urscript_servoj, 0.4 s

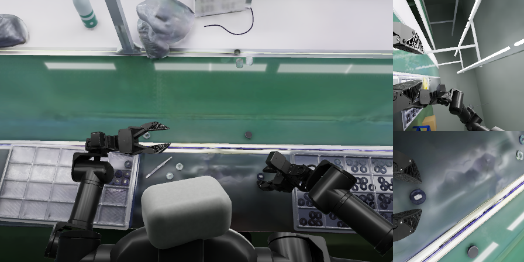R joints 15 -77 12 -128 -39 39 24, 323 -257 16, 25 44 -87, 87 -49 0, 44. L joints -7 23 -9 -85 35 -20 -81, 400 79 223, 5 -97 26, -97 -11 -21, 44. Camera 15 -37 1245, 37 2 -93, 2 -100 -1
servoj([0.2676, -1.3470, 0.2078, -2.2402, -0.6733, 0.6837, 0.4203]) # right
rq_move(134) # right
servoj([-0.1202, 0.4059, -0.1508, -1.4893, 0.6182, -0.3457, -1.4190]) # left
rq_move(133) # left

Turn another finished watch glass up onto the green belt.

servoj([0.2569, -1.3348, 0.2229, -2.2302, -0.6582, 0.6838, 0.4262]) # right
rq_move(131) # right
rq_move(132) # left
